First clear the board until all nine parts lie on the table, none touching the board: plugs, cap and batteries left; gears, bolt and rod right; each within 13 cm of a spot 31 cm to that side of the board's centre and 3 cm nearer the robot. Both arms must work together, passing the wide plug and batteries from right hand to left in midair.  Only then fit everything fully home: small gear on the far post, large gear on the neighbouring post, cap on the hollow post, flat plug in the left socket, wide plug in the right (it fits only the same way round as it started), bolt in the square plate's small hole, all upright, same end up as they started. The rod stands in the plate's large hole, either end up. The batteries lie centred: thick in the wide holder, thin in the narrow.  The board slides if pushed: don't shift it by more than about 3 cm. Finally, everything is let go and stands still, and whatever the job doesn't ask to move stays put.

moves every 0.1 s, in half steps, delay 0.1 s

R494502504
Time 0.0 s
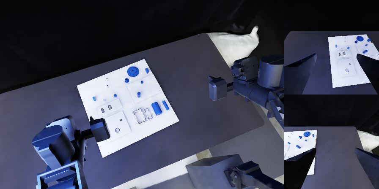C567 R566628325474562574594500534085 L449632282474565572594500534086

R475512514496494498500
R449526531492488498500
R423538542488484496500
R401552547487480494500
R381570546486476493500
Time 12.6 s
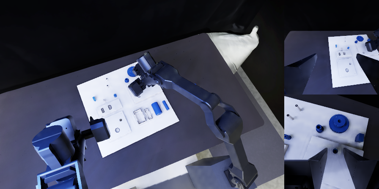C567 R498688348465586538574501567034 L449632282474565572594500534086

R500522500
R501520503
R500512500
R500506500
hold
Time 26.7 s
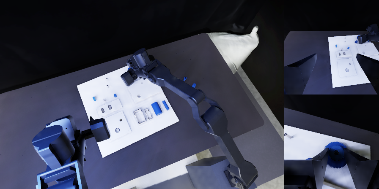C567 R486690367453570553576501565030 L449632282474565572594500534086

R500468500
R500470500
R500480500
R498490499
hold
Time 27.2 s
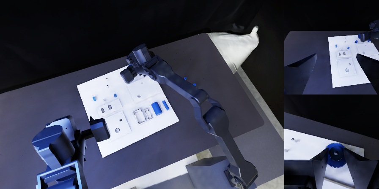C567 R486684367453570554576501565019 L449632282474565572594500534086

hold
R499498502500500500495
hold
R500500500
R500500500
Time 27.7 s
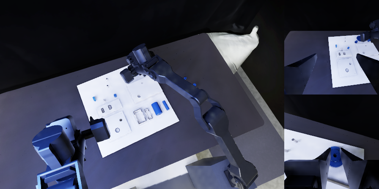C567 R486684367453570553576501565020 L449632282474565572594500534086

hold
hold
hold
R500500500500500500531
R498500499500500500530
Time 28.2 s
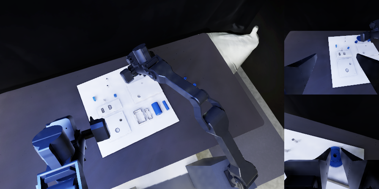C567 R486684367453570554576501565033 L449632282474565572594500534086

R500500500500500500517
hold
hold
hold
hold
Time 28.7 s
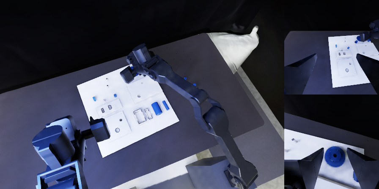C567 R486684367453570553576501565050 L449632282474565572594500534086

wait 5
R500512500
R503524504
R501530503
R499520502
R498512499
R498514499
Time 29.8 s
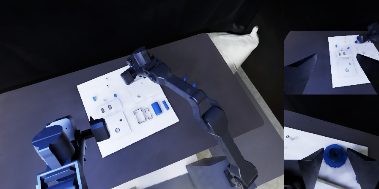C567 R486689367453570553576501565050 L449632282474565572594500534086

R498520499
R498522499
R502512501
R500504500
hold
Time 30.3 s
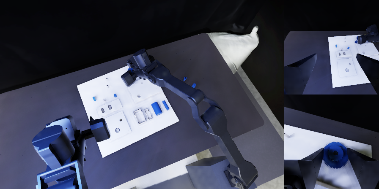C567 R486693367453570553576501565050 L449632282474565572594500534086

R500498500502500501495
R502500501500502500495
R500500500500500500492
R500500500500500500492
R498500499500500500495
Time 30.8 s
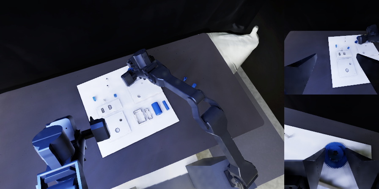C567 R486693367453570554576501565038 L449632282474565572594500534086

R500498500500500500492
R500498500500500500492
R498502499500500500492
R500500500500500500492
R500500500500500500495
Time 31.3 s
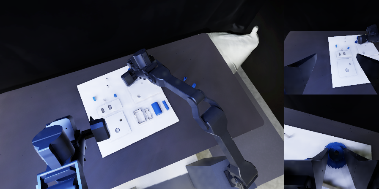C567 R486693367453570554576501565030 L449632282474565572594500534086

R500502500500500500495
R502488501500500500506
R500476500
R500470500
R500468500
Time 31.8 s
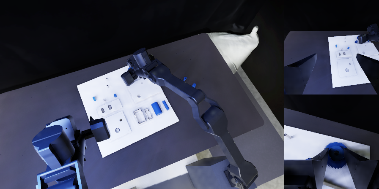C567 R486690367453570553576501565030 L449632282474565572594500534086

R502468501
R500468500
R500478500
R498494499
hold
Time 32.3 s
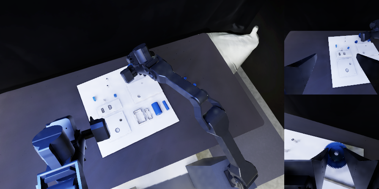C567 R486684367453570554576501565030 L449632282474565572594500534086

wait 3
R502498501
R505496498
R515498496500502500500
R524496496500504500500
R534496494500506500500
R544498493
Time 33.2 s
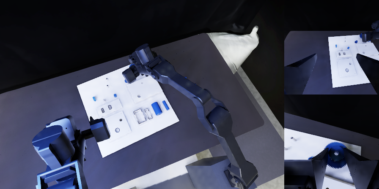C567 R489684366453570554576501564030 L449632282474565572594500534086

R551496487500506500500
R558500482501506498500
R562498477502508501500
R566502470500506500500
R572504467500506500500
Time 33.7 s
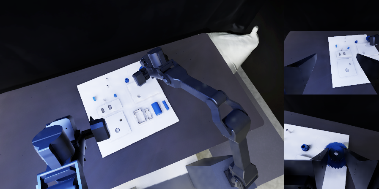C567 R503683362456570557580501560030 L449632282474565572594500534086

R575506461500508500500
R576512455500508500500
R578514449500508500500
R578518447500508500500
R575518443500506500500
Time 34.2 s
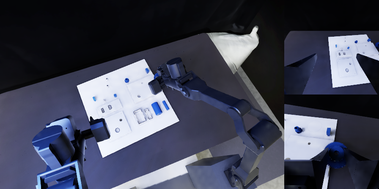C567 R524685350460570560584501555030 L449632282474565572594500534086

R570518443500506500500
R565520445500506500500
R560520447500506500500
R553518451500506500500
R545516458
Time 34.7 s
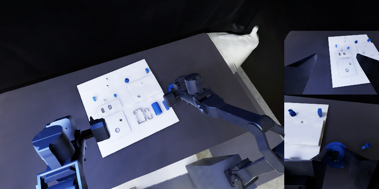C567 R539689337463570562587501550030 L449632282474565572594500534086

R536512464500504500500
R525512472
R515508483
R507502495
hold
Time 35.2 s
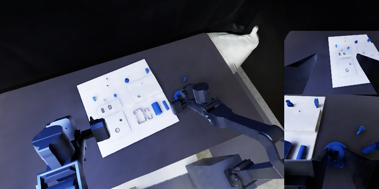C567 R545691331465570563587501549030 L449632282474565572594500534086

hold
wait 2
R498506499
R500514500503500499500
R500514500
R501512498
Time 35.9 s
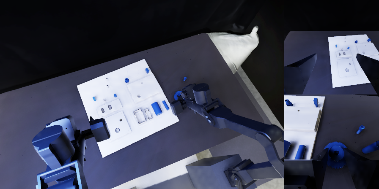C567 R545692331464569563588501548030 L449632282474565572594500534086

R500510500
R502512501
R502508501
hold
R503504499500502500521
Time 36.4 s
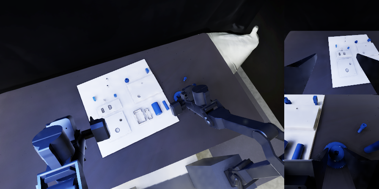C567 R545694331464568564588500548030 L449632282474565572594500534086

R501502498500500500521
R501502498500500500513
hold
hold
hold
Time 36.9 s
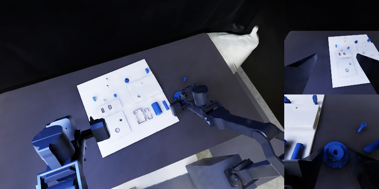C567 R545694331465568564588500548050 L449632282474565572594500534086

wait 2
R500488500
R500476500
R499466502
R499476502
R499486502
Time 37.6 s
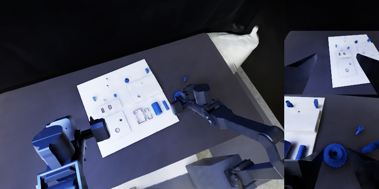C567 R545690331465569564588500548050 L449632282474565572594500534086

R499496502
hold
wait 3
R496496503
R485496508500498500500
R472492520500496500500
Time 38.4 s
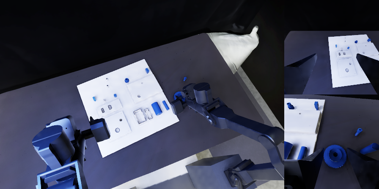C567 R544689332464568564587500549050 L449632282474565572594500534086

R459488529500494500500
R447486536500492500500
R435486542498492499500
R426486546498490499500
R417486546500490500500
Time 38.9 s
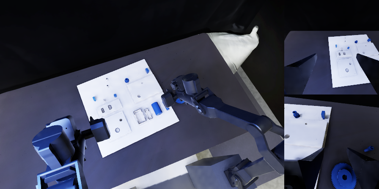C567 R530686341461569561584500554050 L449632282474565572594500534086

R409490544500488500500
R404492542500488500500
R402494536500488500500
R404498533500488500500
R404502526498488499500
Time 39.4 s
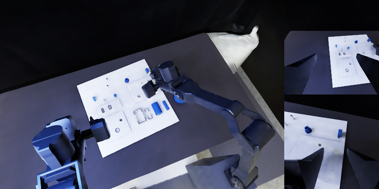C567 R509685350455569557579500561050 L449632282474565572594500534086

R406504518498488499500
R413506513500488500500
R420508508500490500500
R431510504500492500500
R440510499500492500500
